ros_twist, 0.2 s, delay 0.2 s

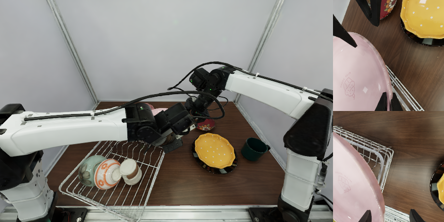R 310 -87 198, -2 47 -88, -4 -88 -47, 43. L 227 -22 195, 59 -28 -76, -79 -42 -45, 5. Camera -87 6 582, 77 0 -63, 0 -100 0

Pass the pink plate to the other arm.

right_twist: {linear: {x: 0.001, y: 0.015, z: -0.018}, angular: {x: 0.01, y: 0.00, z: 0.01}}
right_gripper: {position: 0.044}
left_twist: {linear: {x: 0.000, y: 0.000, z: 0.000}, angular: {x: 0.00, y: 0.00, z: 0.00}}
left_gripper: {position: 0.000}
